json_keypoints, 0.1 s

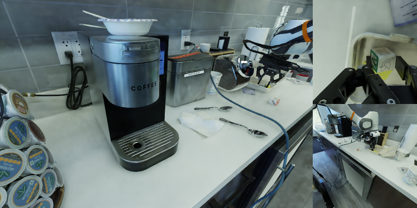R 703 -390 39, 16 -11 -98, 97 20 14, 44. Camera 347 617 367, 73 -48 -49, -55 -84 1
{"arm": {"points": [683.1, -377.0, 156.3, 671.5, -396.5, 34.2, 733.8, -383.6, 43.1]}}

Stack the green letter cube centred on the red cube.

{"arm": {"points": [682.6, -376.1, 171.2, 669.4, -395.7, 49.3, 731.5, -382.7, 57.3]}}
